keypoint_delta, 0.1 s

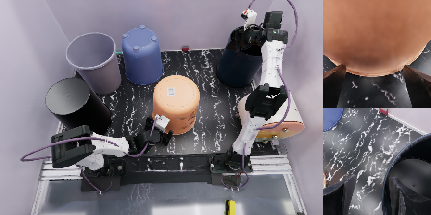R 338 648 689, -52 53 67, 82 8 57, 50. L -2 869 342, 52 39 76, 81 4 -58, 87. Camera 937, -1 88 47, 100 1 0

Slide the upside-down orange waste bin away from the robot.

R508490501515502517511492507 L538483544481472540472480507
